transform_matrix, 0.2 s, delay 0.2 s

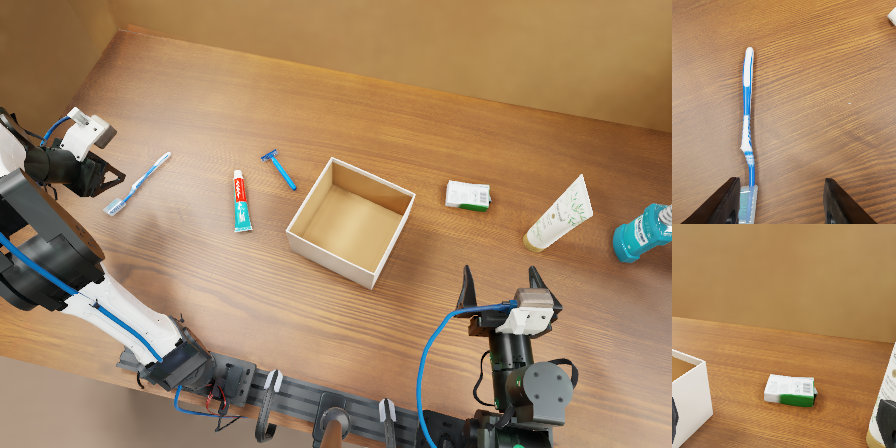R 242 -207 195, 98 20 -2, 20 -98 5, 97. L 291 508 132, 50 -20 -84, -33 -94 2, 42. Camera -19 -14 832, 40 11 -91, 25 -97 0
right matrix: 0.009 0.197 0.980 0.242 0.051 -0.979 0.196 -0.207 0.999 0.049 -0.019 0.195; gripper: 0.097
left matrix: 0.796 -0.335 0.504 0.291 -0.270 -0.942 -0.200 0.508 0.541 0.023 -0.840 0.132; gripper: 0.042

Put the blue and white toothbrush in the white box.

left matrix: 0.813 -0.355 0.461 0.295 -0.310 -0.935 -0.173 0.537 0.492 -0.002 -0.870 0.134
